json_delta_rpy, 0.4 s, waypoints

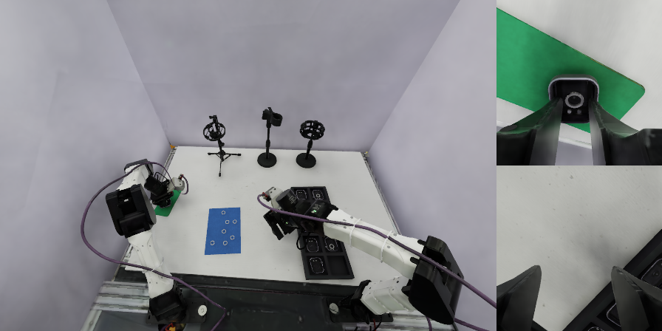R 249 -60 119, 42 34 -84, 64 -77 0, 63. L 418 457 23, 7 -30 -95, -95 -30 2, 24. Camera -77 43 832, 66 2 -75, 0 -100 -3

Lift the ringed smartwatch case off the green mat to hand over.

{"right": {"position": {"x": 0.0, "y": 0.0, "z": 0.1}, "grip": 0.73}, "left": {"position": {"x": 1.6, "y": 23.9, "z": 41.8}, "rotation": {"roll": 17.6, "pitch": 2.8, "yaw": 3.9}, "grip": 0.72}}
